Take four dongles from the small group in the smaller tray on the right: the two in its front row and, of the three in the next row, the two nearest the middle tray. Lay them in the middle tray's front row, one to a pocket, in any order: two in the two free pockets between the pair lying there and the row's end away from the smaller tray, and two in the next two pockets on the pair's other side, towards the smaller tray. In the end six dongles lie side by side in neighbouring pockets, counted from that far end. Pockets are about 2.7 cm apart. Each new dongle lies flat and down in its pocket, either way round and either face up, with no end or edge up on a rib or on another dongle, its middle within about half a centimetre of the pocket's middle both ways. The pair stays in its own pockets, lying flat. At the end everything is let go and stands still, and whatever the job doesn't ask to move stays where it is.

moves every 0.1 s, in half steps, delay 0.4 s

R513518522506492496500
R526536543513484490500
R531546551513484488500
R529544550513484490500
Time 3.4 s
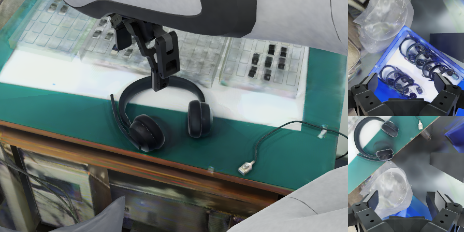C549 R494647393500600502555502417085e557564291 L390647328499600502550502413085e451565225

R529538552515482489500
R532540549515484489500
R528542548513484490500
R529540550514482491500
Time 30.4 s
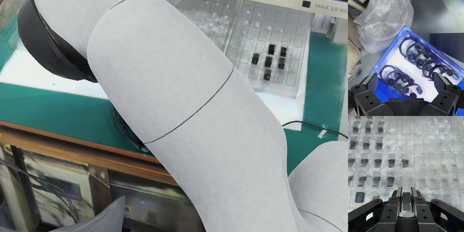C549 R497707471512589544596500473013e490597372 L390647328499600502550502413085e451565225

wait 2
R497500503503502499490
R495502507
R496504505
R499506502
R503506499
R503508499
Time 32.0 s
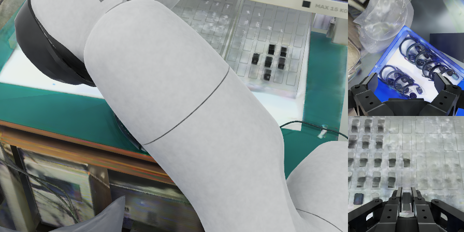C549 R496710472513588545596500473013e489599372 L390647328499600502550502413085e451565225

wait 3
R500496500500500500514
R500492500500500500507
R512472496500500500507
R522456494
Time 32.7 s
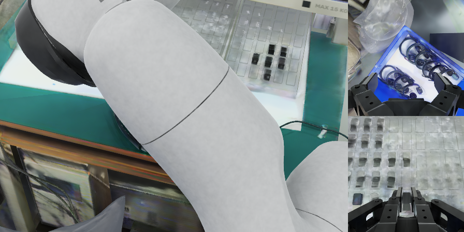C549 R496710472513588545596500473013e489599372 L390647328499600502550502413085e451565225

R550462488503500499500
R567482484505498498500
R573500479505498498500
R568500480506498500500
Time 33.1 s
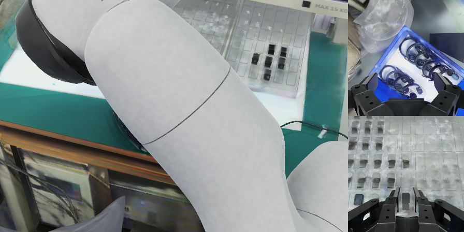C549 R498705472513588546596500472020e491596372 L390647328499600502550502413085e451565225

R567496484507498499500
R568502482507496499500
R566504481505496498500
R566500485506498500500
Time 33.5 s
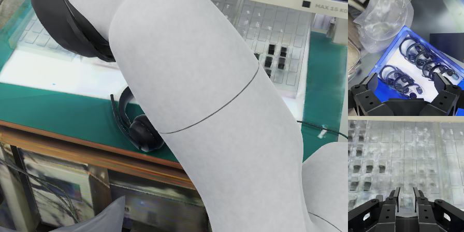C549 R512703469514586549596500473020e499586370 L390647328499600502550502413085e451565225

R569498484507498499500
R567506484507498499500
R566512481505498498500
R561514483504498500500e589478499
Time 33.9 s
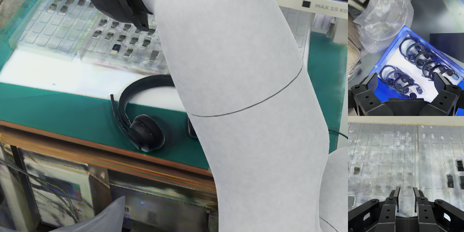C549 R526703465514584553597500475020e511578369 L390647328499600502550502413085e451565225

R536508491e572484497
R533506492504498500500
R526512493
R522516494
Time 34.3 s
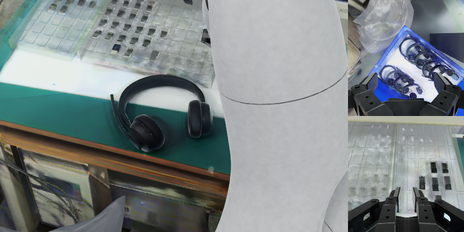C549 R540705462514581556597499476020e525573368 L390647328499600502550502413085e451565225

R524510493502500501500
R519506495e538498498
R512506496e536496495
R515506495501500498500
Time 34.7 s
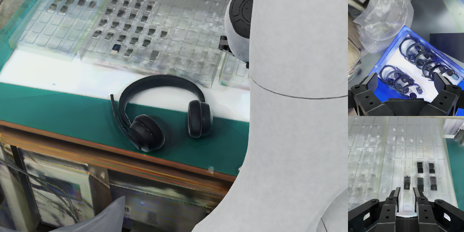C549 R546706461514580558597500477020e535571368 L390647328499600502550502413085e451565225

R514506497
R506506496
R512506496502500501500e529500497
R512504496e534500496
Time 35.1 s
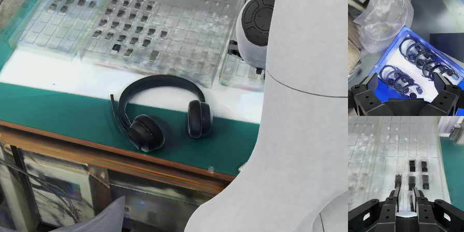C549 R551707460515580559597500476020e540571368 L390647328499600502550502413085e451565225

R508502497
R496500499
R490500503
hold
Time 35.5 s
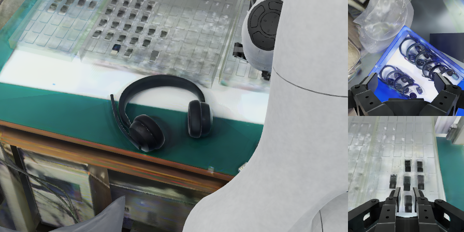C549 R553708460514579560597500477020e543571368 L390647328499600502550502413085e451565225

R503502497
hold
hold
hold
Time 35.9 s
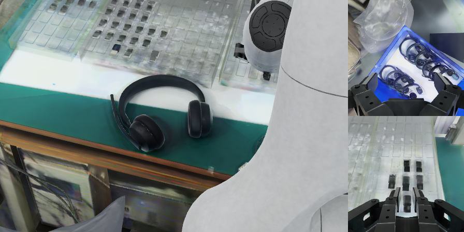C549 R552708460514579560597500477020e545571368 L390647328499600502550502413085e451565225

hold
R497504503
R497508503
R499510504
R501508503
R501506503e519502501
R500506500e522502500
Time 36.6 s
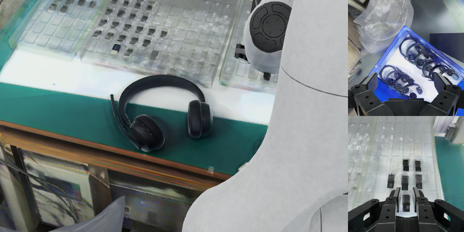C549 R552709459514579560597500477020e545571368 L390647328499600502550502413085e451565225

R503508499
R501508498
R495508502
R499508502
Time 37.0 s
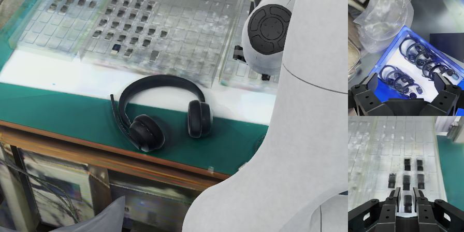C549 R552710460514579560597500477020e546572369 L390647328499600502550502413085e451565225

R500510500
R500500500
hold
hold
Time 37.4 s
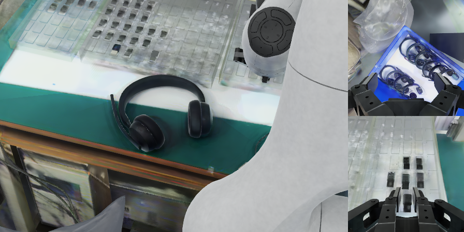C549 R552711460515579560597500477020e548572369 L390647328499600502550502413085e451565225

hold
R500502500500500500481
R500502500500500500481
R500502500500500500484
R501502498500500500487
R501502498500500500487
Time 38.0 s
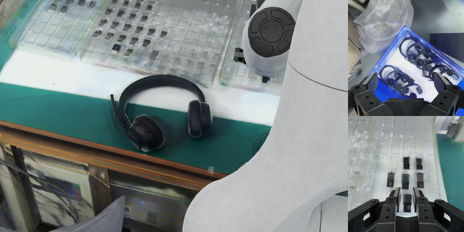C549 R552711460514579560597500477018e548572369 L390647328499600502550502413085e451565225

R501502498500500500487
R500486500
R500468500
R488458502
R474458505
R449474510
R436480515
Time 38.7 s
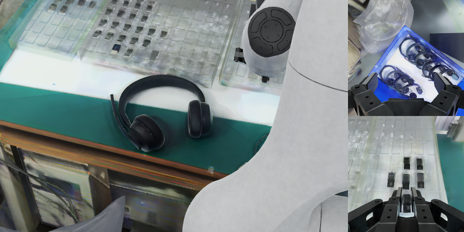C549 R552710460514579560597500477013e547572368 L390647328499600502550502413085e451565225

R428478519
R454482512
R457490511
R448494512500502500490
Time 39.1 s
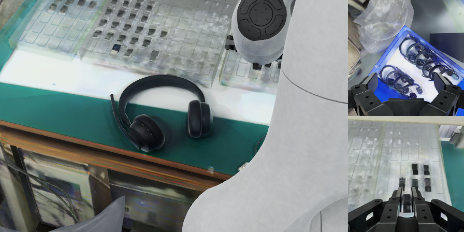C549 R544703462514579560597500477013e543569365 L390647328499600502550502413085e451565225

R424494519
R447496513
R458498513
R450496517
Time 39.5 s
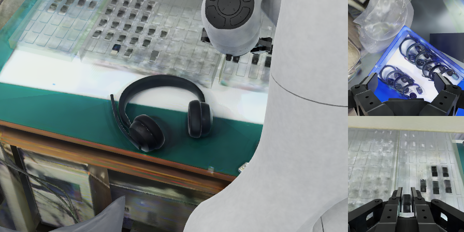C549 R533702464514579560597500476013e538569365 L390647328499600502550502413085e451565225

R420494522500502500490e484506507
R445496515e491504505
R459496512
R451494515
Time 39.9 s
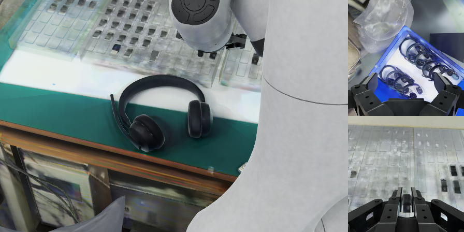C549 R522702467515579559597500476013e535570366 L390647328499600502550502413085e451565225

R421496520
R443498514
R455496515
R450492519
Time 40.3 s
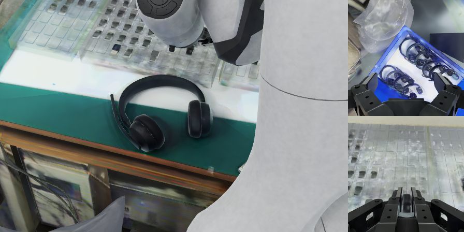C549 R511701470516579559597500475013e532571367 L390647328499600502550502413085e451565225

R420494522
R445498513
R456502513
R450502517499502502490
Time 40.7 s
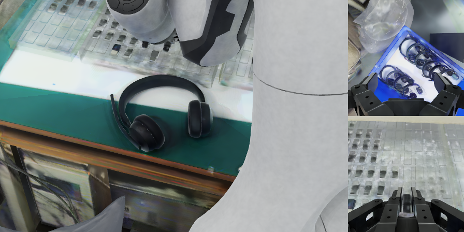C549 R500701472516579559597500475013e528573369 L390647328499600502550502413085e451565225

R425506520
R443502514
R463502513
R471504512
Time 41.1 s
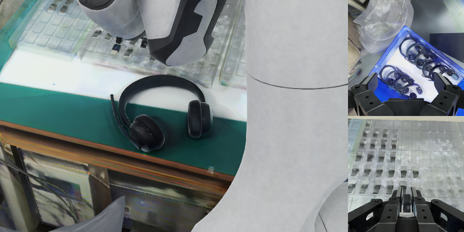C549 R489703475516579559597500474013e524576372 L390647328499600502550502413085e451565225

R461508512
R463506507
R473498509
R480498507
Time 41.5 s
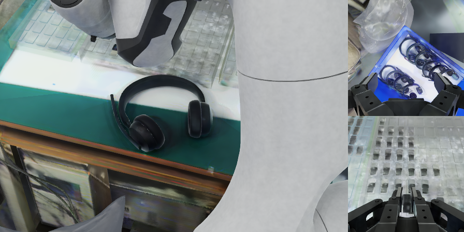C549 R480704477517579559597499474013e521579374 L390647328499600502550502413085e451565225

R482500508
R481500505
R481498505
R481496505
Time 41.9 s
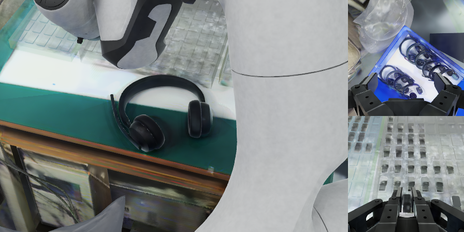C549 R474706478516579559597499474013e518582377 L390647328499600502550502413085e451565225

R485496505
R492496503
R495494502
R497494503
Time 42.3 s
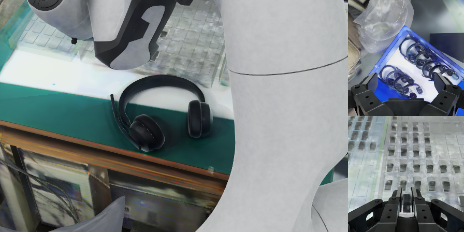C549 R471707479516579559597499474013e517583378 L390647328499600502550502413085e451565225

R495494502
R495494502
R496496500
hold
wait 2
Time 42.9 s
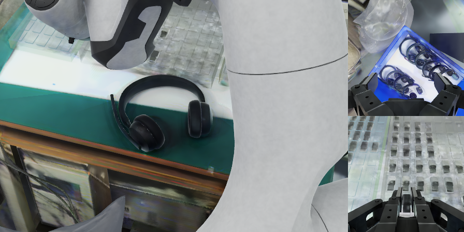C549 R470707479516579559597499474013e517584378 L390647328499600502550502413085e451565225

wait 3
R500502500500502500490
R498506499502504501490
R500510500
R497512501
R500510504
R500506504
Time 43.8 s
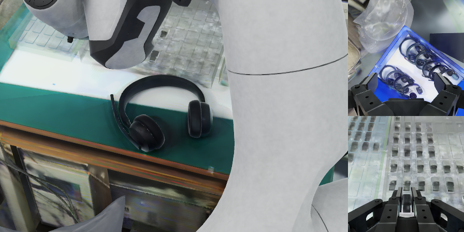C549 R470707479517579559596500473013e517584378 L390647328499600502550502413085e451565225

R499508502
R499508502
R499510502
R499508504
